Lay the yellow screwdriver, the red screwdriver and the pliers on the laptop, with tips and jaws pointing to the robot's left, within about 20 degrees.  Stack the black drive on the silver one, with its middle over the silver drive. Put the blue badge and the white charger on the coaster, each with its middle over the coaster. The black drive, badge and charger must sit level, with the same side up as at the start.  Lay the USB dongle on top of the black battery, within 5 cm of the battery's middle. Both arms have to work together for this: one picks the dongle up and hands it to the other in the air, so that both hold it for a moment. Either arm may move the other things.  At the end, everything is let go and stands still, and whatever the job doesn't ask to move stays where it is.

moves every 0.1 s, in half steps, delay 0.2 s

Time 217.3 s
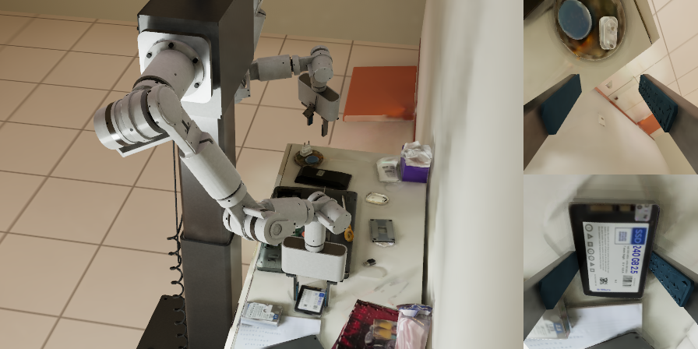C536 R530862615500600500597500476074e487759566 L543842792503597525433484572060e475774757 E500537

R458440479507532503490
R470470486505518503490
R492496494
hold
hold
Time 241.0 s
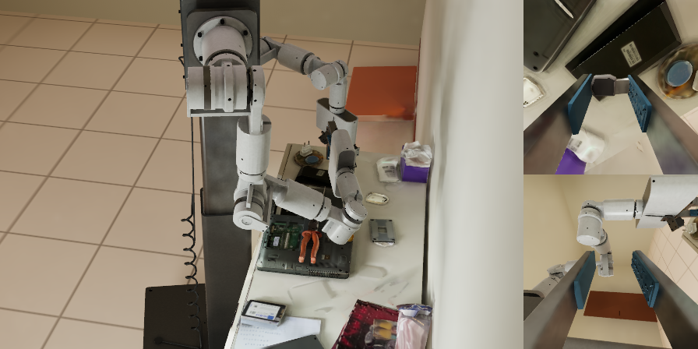C536 R545785700487490599498600509038e493770615 L554848753500600500442500581035e498768791 E500537

L489526505
L492516503
L492516501
L490522503
L487524505
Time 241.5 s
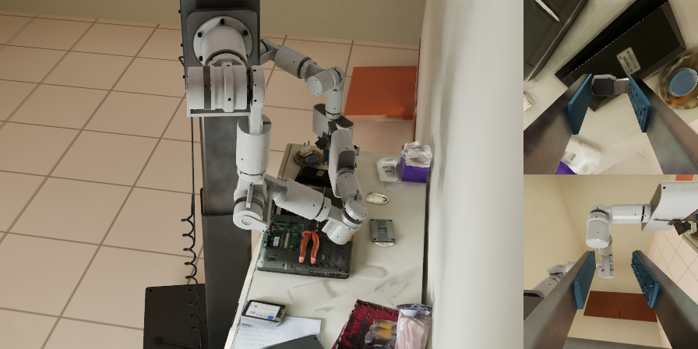C536 R545785700487490599498600509038e493770615 L552854753500600500442500581035e495769791 E500537

L489524505
L494516501
L496512502
L494514501
L496508500500498500517
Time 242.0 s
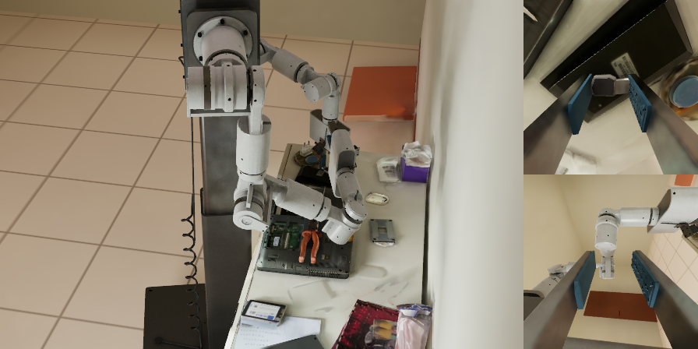C536 R545785700487490599498600509038e493770615 L549859754500600500442500581035e493770791 E500537

L498502500500498500517
L500500500500500500513
hold
hold
hold
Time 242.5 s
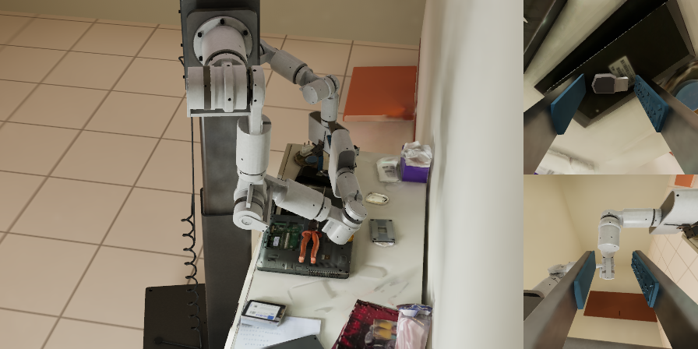C536 R545785700487490599498600509038e493770615 L548861754500600500442500581051e493770792 E500537

hold
L500460500
L500420502
L508418499
L515430495
L511462495
L502490498
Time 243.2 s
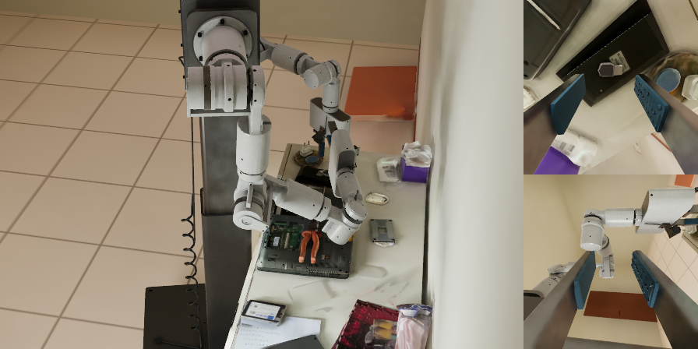C536 R545785700487490599498600509038e493770615 L550845754500600501442499581051e494770793 E500537

hold
hold
hold
hold
hold
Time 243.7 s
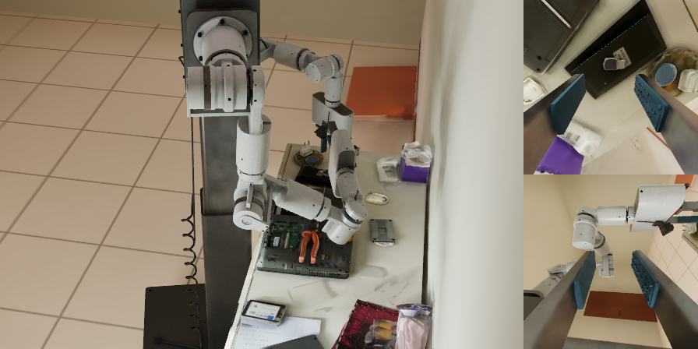C536 R545785700487490599498600509038e493770615 L551843754500600501442500581051e495769792 E500537

hold
hold
hold
hold
hold
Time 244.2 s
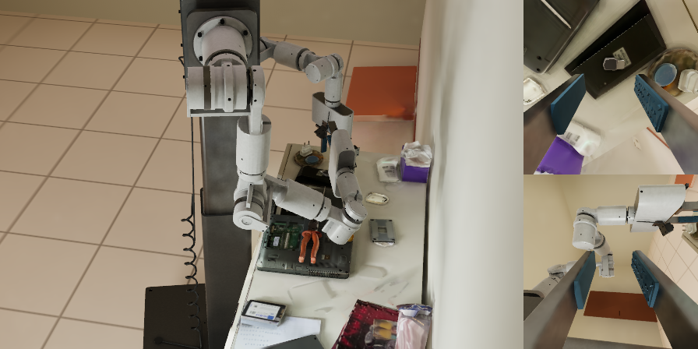C536 R545785700487490599498600509038e493770615 L551843754500600501442500581051e495769792 E500537

hold
hold
hold
hold
hold
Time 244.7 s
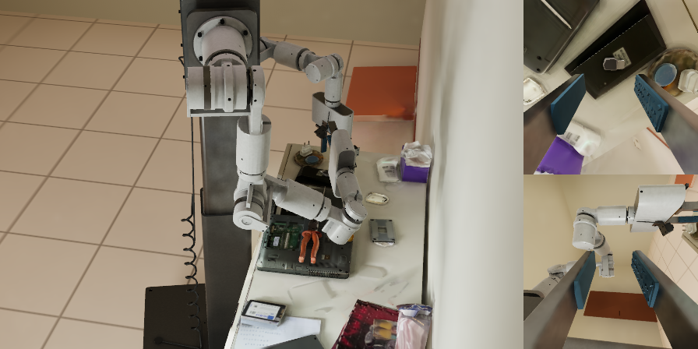C536 R545785700487490599498600509038e493770615 L551843754500600501442500581051e495769792 E500537

done
